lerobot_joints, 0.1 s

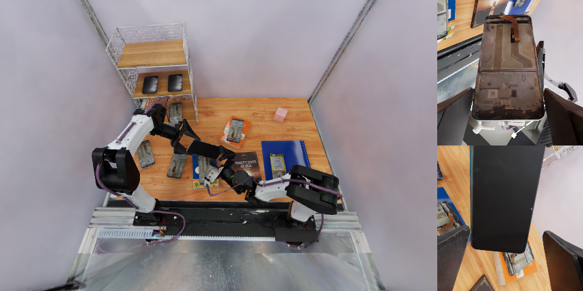R joints 68 95 28 66 25 -49, 246 36 170, 73 68 1, 44 -47 77, 84. L joints -4 96 78 -69 55 -31, 271 136 215, -3 -83 -56, 44 -52 73, 76. Camera -114 11 864, 51 2 -86, 2 -100 -1
{"right_j1.pos": 68.5, "right_j2.pos": 95.1, "right_j3.pos": 27.7, "right_j4.pos": 66.1, "right_j5.pos": 25.4, "right_j6.pos": -49.1, "right_grip.pos": 100, "left_j1.pos": -3.9, "left_j2.pos": 96.3, "left_j3.pos": 78.3, "left_j4.pos": -69.1, "left_j5.pos": 55.3, "left_j6.pos": -30.9, "left_grip.pos": 90}

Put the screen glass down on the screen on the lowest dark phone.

{"right_j1.pos": 65.6, "right_j2.pos": 87.9, "right_j3.pos": 23.2, "right_j4.pos": 64.8, "right_j5.pos": 17.2, "right_j6.pos": -48.6, "right_grip.pos": 100, "left_j1.pos": -2.7, "left_j2.pos": 95.9, "left_j3.pos": 79.7, "left_j4.pos": -65.4, "left_j5.pos": 52.4, "left_j6.pos": -31.0, "left_grip.pos": 72}
